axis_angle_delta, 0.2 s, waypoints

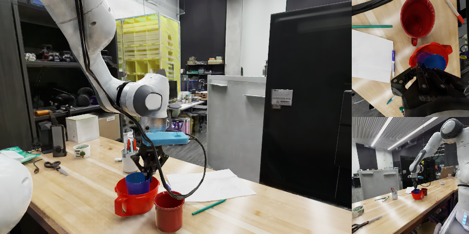R 470 50 91, -11 3 -99, -87 47 12, 4. Camera -38 -386 442, 82 53 -21, 54 -84 -1

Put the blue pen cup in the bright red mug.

position: -0.1 0.2 -0.3; rotation: 0.71 -0.71 0.03 1.5; gripper: 0.0
